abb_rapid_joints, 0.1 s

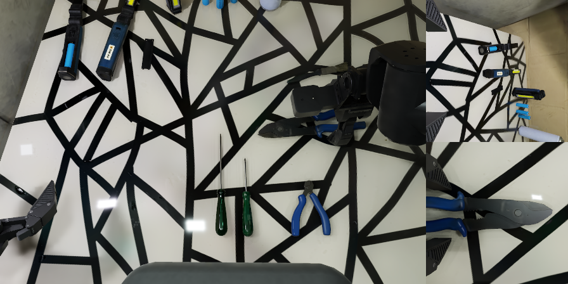R joints -86 -56 114 -113 -19 47 49, 408 -252 15, 0 -1 -100, 99 14 0, 72. L joints 62 9 49 -155 30 36 -31, 270 338 171, 80 -22 -56, -27 -96 -1, 108. Camera 145 2 846, 25 1 -97, 0 -100 -1
T_ROB_R: MoveAbsJ [-86.3,-56.4,114.5,-113.4,-18.5,47.0,49.1], vmax, fine, tool0;
T_ROB_R: g_MoveTo 72.0;
T_ROB_L: MoveAbsJ [61.6,9.0,48.8,-155.2,29.7,36.3,-31.4], vmax, fine, tool0;
T_ROB_L: g_MoveTo 107.8;

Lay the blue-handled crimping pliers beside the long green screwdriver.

T_ROB_R: MoveAbsJ [-85.9,-56.1,114.7,-112.9,-18.2,46.4,48.8], vmax, fine, tool0;
T_ROB_R: g_MoveTo 60.6;
